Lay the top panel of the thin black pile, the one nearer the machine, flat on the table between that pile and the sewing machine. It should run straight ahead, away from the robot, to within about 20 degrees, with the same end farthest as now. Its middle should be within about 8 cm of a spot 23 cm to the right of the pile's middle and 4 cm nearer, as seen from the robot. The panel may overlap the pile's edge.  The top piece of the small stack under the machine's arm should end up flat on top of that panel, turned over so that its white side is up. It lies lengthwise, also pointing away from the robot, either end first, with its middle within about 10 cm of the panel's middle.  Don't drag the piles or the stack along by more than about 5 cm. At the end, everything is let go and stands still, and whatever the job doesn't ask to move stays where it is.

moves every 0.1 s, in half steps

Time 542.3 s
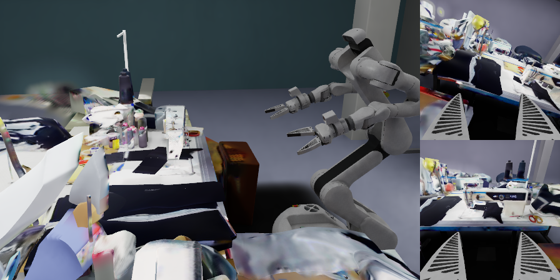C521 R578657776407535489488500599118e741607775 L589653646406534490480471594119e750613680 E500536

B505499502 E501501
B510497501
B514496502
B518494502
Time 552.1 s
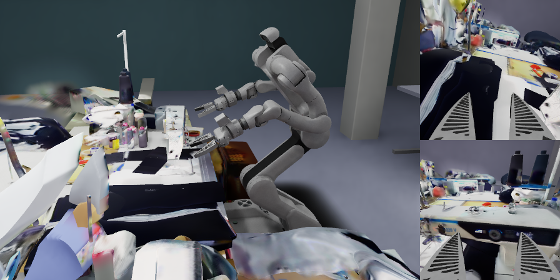C521 R475657784408535481480500598118e638607796 L477666655413546483473484595084e632642682 E500536

L457520502493504493500
L457520502493504493487
L447534502490502488487
L436536504490504488493
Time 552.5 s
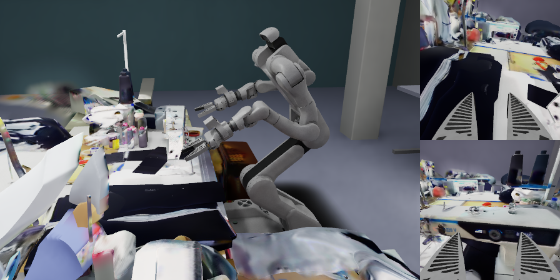C521 R475657784408535481480500598118e638607796 L467673657416551483475491596070e617650676 E500536

L457520500493502493500
L459522500493502493487
L448534504490504488487e421518468
L438538504489504485494e405516465
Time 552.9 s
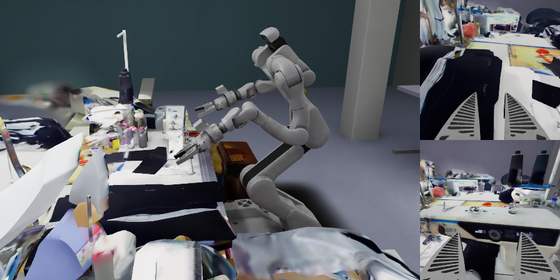C521 R475657784408535481480500598118e638607796 L457679657420556481476498597056e603654672 E500536

L457520502493502493500
L457520502495502493487
L448532506492504488487
L438536504491504486494
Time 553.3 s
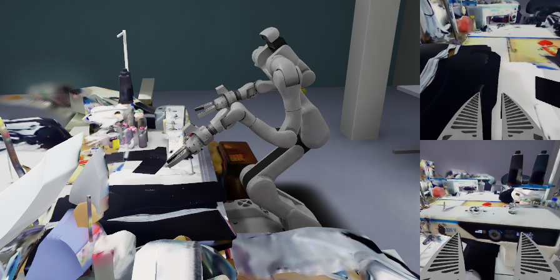C521 R475657784408535481480500598118e638607796 L447685659423561481479504598042e588656668 E500536

L460520498493502493500
L460522498492502490487
L449536500491504486487
L438538502489504485494e413484478
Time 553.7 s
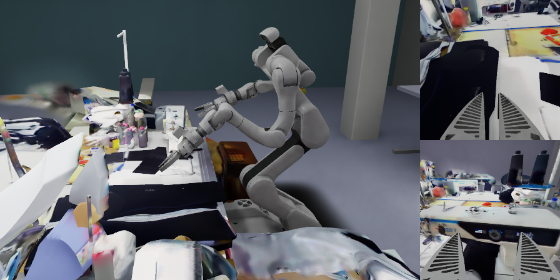C521 R475657784408535481480500598118e638607796 L438692660428566479482511598029e575655666 E500536

L462520496491502492500
L466520495492504490500
L464530499490504488500
L464528499490502488500
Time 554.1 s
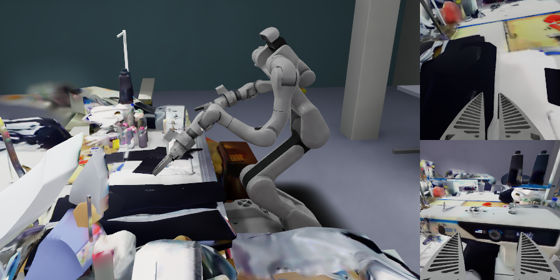C521 R475657784408535481480500598118e638607796 L431698661433570477485518597029e564652664 E500536

L470522496492502490500
L480514498495502493500
L484512497495502493500
L486514497495502493500
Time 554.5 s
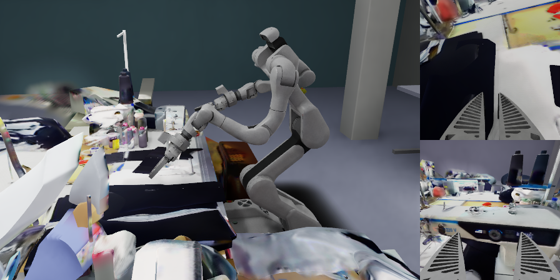C521 R475657784408535481480500598118e638607796 L426701661436573475488522597029e556649663 E500536

L488512498495500493500
L490508498497500495500
L492508500497502495500e482490488
L492508498e482488486
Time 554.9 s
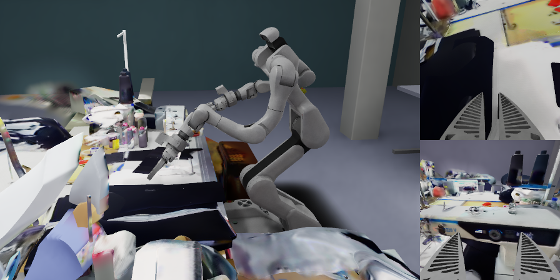C521 R475657784408535481480500598118e638607796 L425704661438574474490524596029e552648663 E500536

L491506494496500497500
L490506498496500497500
L492504500
L494500501
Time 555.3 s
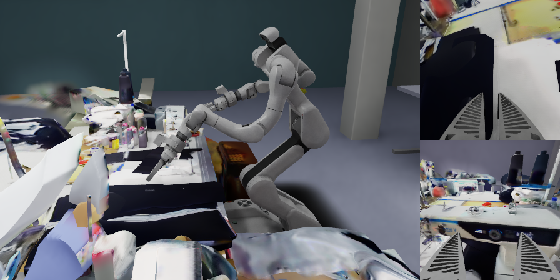C521 R475657784408535481480500598118e638607796 L424705660440575473490526596029e550646662 E500536

hold
hold
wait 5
L502504500
L506508501
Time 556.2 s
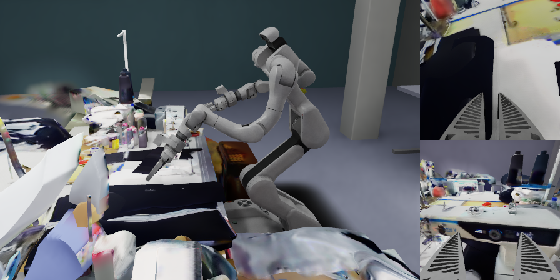C521 R475657784408535481480500598118e638607796 L423705661439575473490526596029e550646662 E500536

L506510499
L509512498
L509512498
L508512500
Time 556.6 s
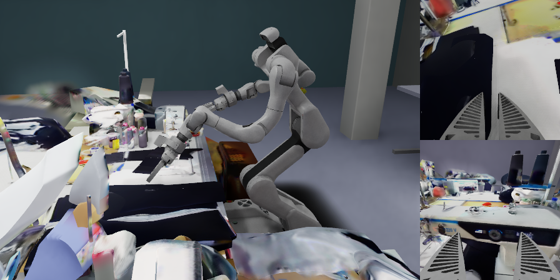C521 R475657784408535481480500598118e638607796 L424707661439575473490526596029e551647662 E500536

L504512499
L503512496e501496484
L505512495e502494482
L504512491
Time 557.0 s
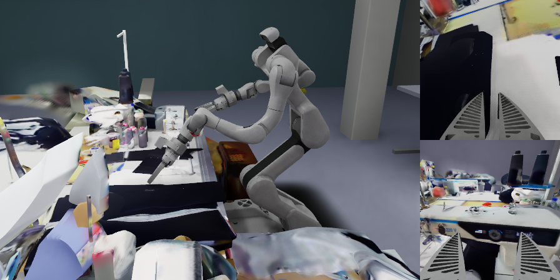C521 R475657784408535481480500598118e638607796 L425709661439575473490526596029e552647660 E500536

L501512496
L502512500
L502512500
L502514500
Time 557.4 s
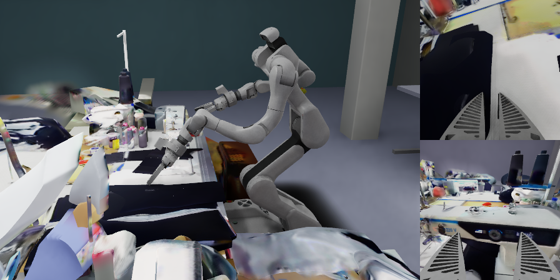C521 R475657784408535481480500598118e638607796 L424710661439575473490527596029e552646660 E500536

L502514498
L504516499e501496486
L504516501e501494484
L504512493
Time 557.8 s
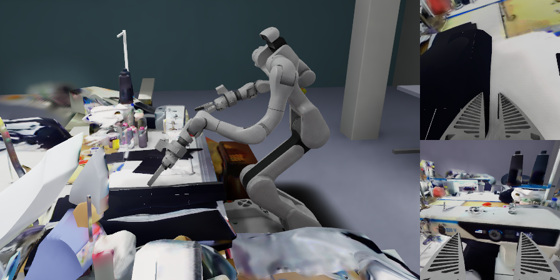C521 R475657784408535481480500598118e638607796 L424712662439575473490526596029e552646658 E500536

L500500500
L500500500
hold
L504504499
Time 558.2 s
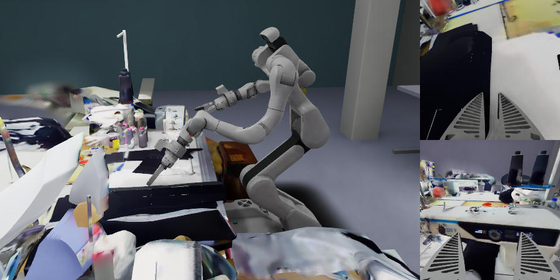C521 R475657784408535481480500598118e638607796 L424711661439574473490526596029e551646658 E500536

L504508501500500500485
L504510501500500500485
L502510500500500500478
L502510498500500500487
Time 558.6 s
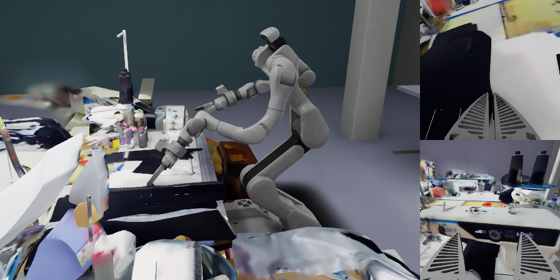C521 R475657784408535481480500598118e638607796 L424712662439574473490526596008e552646658 E500536

L503508496500500500492
L503506496500500498492e500496490
L502504498500500498492e498496489
L503504496
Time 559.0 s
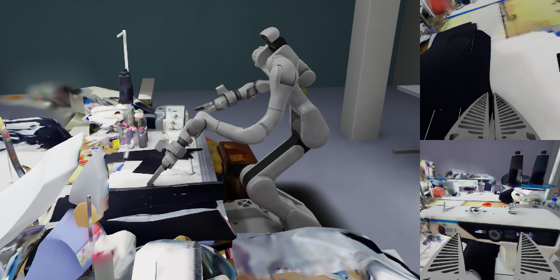C521 R475657784408535481480500598118e638607796 L424713662439574473490526596008e552645657 E500536

L503504496
hold
hold
hold
hold
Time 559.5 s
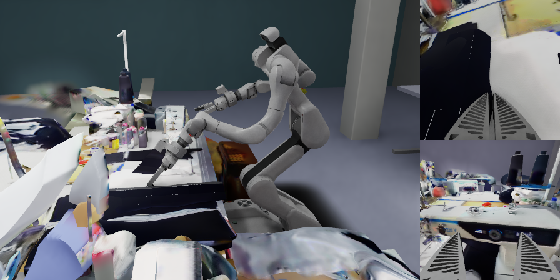C521 R475657784408535481480500598118e638607796 L424713661439574473490526596008e552645657 E500536

hold
hold
hold
L496496509508502502492
L495490517516502501492
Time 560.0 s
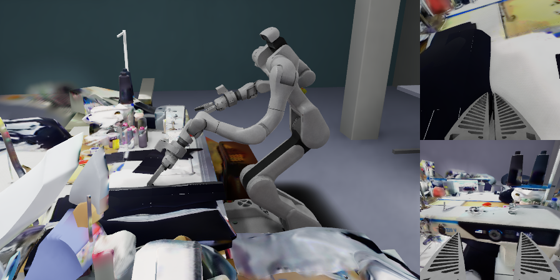C521 R475657784408535481480500598118e638607796 L424712663438575476490523597008e552645657 E500536

L493486527524500501492
L493484537528500502492
L487486553532502502492
L486490558534502503492e498496487
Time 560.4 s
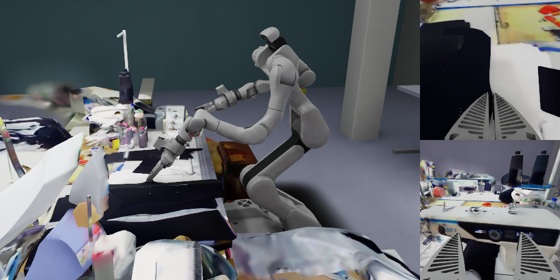C521 R475657784408535481480500598118e638607796 L422710671438578493491501600008e553645656 E500536

L486496560536500503492e498496487
L481496543532498504492
L486498530520500502492
L488498528518500502492
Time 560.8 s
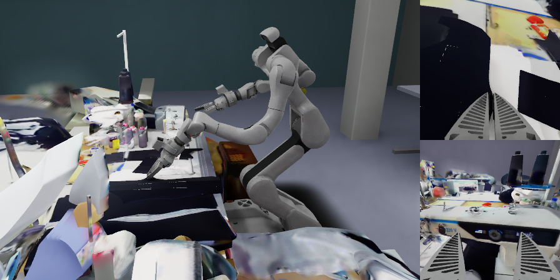C521 R475657784408535481480500598118e638607796 L420710680437577508491482598008e553645654 E500536

L485494536520500504492
L485496534518500504492
L491496527516500503492e498494487
L492496521514500503492e499494485
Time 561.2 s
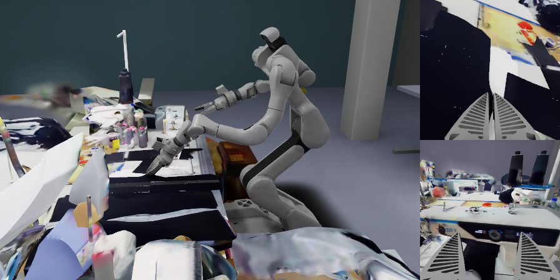C521 R475657784408535481480500598118e638607796 L419709687436574518492470595008e553644654 E500536

L491500504508498502492
L492498509508498502492
L491496513508500502492
L493496515508500502492
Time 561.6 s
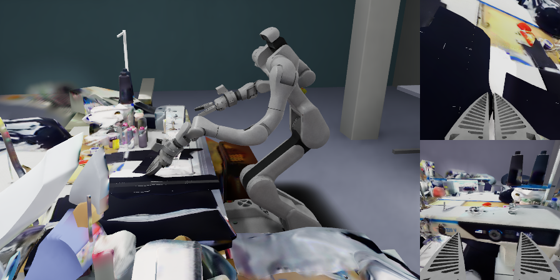C521 R475657784408535481480500598118e638607796 L418710688435573521491465593008e553644653 E500536

L492496511506500501492
L492496511506500501514e496492489
L492494511506500501500e496492487
L493496495502498500513
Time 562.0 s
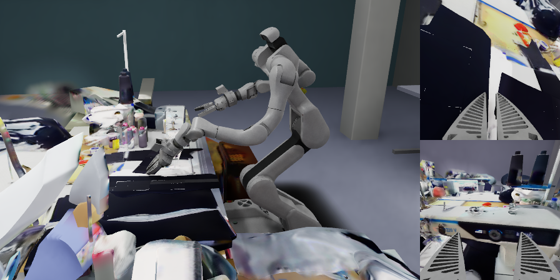C521 R475657784408535481480500598118e638607796 L418709691435572524492462592019e553643652 E500536

L495498495
L495498497
L495496497
L494496499
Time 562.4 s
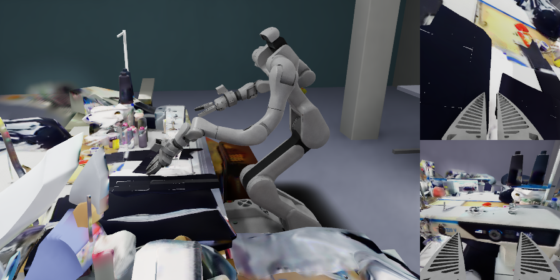C521 R475657784408535481480500598118e638607796 L417709691435572524492462592021e552643651 E500536

L496498499500500502508
L498498500500500502508
L500500500500500500505
hold
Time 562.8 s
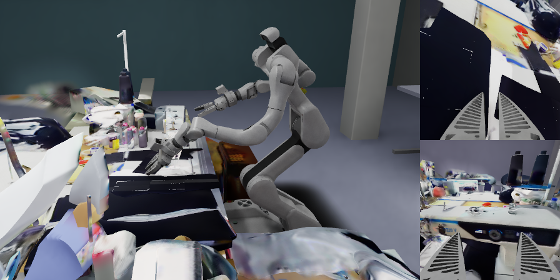C521 R475657784408535481480500598118e638607796 L417708691435572524492461592028e551642651 E500536

hold
L502504500
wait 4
L496498501499506496500
L491494502498514489500
L481482502495522485500
L475474501493526484500
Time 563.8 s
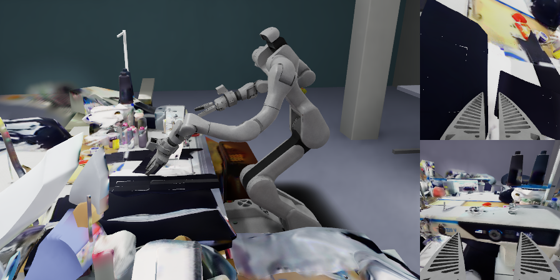C521 R475657784408535481480500598118e638607796 L416709693445578530499464593028e542635649 E500536

L471472504491526486500
L467476502489524485500e397386486
L468482506490518490500e417400498
L464478497490510498500
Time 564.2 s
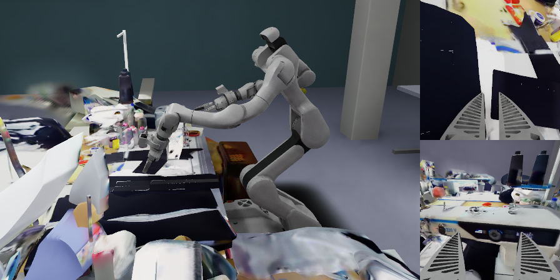C521 R475657784408535481480500598118e638607796 L413708695458585532511470595028e524617648 E500536

L472484507492506500500
L480490510494506499500
L486494509e478470506
L485492505498502502500
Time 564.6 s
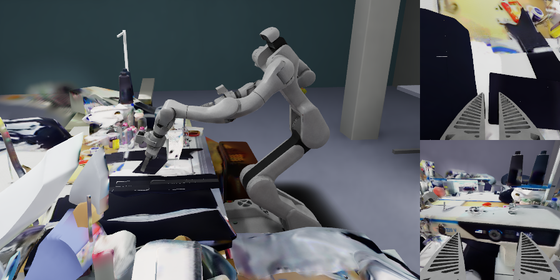C521 R475657784408535481480500598118e638607796 L411707698461587530515473595028e519610651 E500536

L485494501496502501500
L487498506496504499500
L485496511496504499500
L486492507
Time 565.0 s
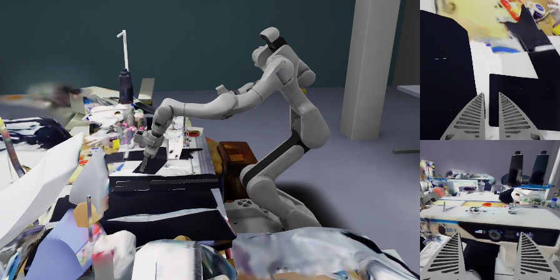C521 R475657784408535481480500598118e638607796 L410707698462588529516476596028e516606653 E500536

L491494506
L494498501e495488497
L494498499e495488497
L488492487
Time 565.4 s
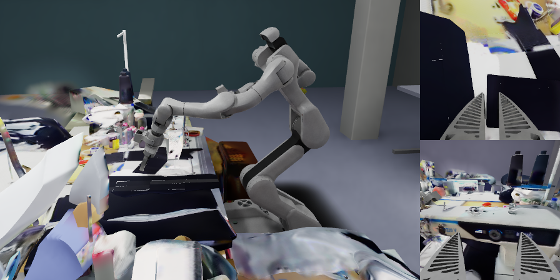C521 R475657784408535481480500598118e638607796 L409707699462588529517476596028e515605654 E500536

L491494494
hold
hold
hold
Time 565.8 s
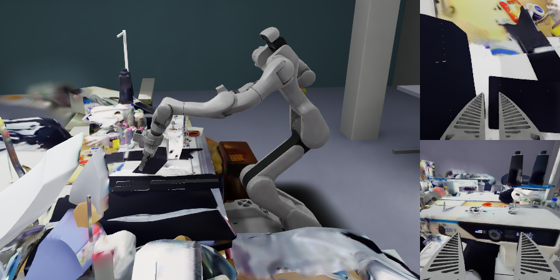C521 R475657784408535481480500598118e638607796 L408707699462588528517477596028e515604654 E500536

hold
hold
hold
hold
L500506502
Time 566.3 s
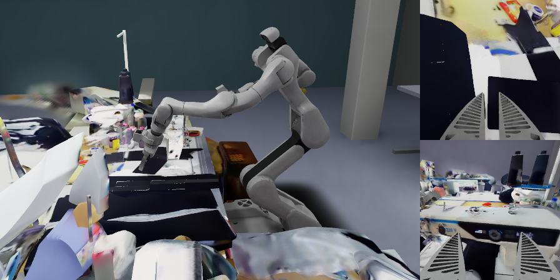C521 R475657784408535481480500598118e638607796 L408707699462588528516476596028e515604654 E500536

L500512502
L501514504
L501512506
L501514506500502502500
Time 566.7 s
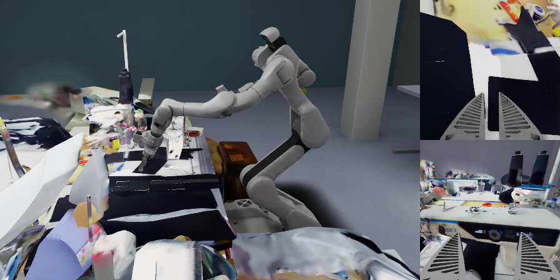C521 R475657784408535481480500598118e638607796 L408708699461588529516476596028e514604654 E500536

L501516504
L502518502e495494505
L500518498e493490507
L494506491
